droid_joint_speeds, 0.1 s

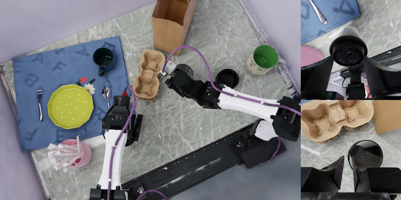R joints 40 90 60 -18 14 3, 328 -83 127, 67 23 -71, 46 -87 15, 22. L joints -28 89 68 -63 2 8, 226 186 116, 9 -8 -99, -58 -81 1, 73. Camera 66 139 1309, 20 -8 -98, -42 -91 -1

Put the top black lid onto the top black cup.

[0.00, 0.00, 0.00, 0.00, 0.00, 0.00, 0.75, 0.00, 0.00, 0.00, 0.00, 0.00, 0.00, 0.19]
